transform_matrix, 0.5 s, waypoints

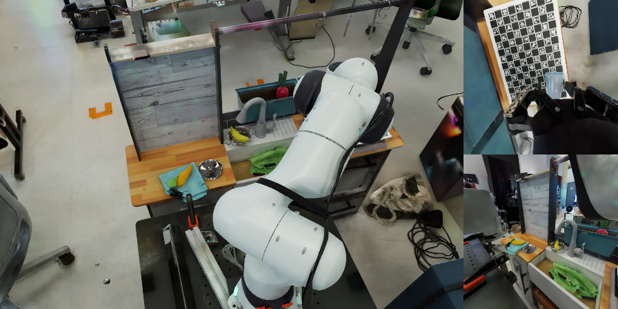R 567 -462 83, -1 -19 -98, -99 14 -2, 61. Camera -274 148 1166, 60 -14 -79, -22 -98 0
matrix: -0.145 -0.989 -0.006 0.567 -0.971 0.144 -0.192 -0.462 0.191 -0.022 -0.981 0.083; gripper: 0.061

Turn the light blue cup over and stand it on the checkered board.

matrix: -0.135 -0.991 0.019 0.564 -0.976 0.136 0.170 -0.458 -0.171 0.004 -0.985 0.069; gripper: 0.060
